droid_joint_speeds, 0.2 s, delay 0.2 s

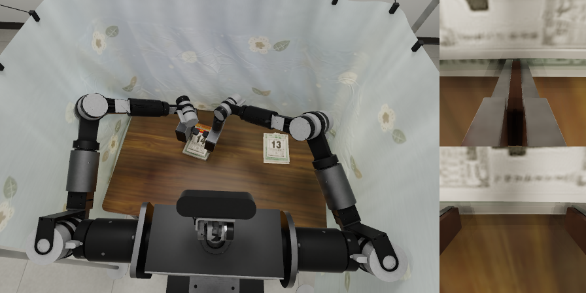R joints -158 -112 -52 56 -29 54 -22, 498 45 40, 5 13 -99, 95 -30 0, 70. L joints -21 91 38 -81 -121 59 42, 534 158 39, 0 0 -100, -95 30 0, 0. Camera -92 -7 1182, 45 1 -89, 4 -100 1

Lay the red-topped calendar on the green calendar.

[0.04, -0.04, -0.13, 0.01, 0.19, -0.05, -0.09, 0.05, 0.02, 0.00, 0.01, 0.02, 0.01, 0.00, 0.02, 1.00]
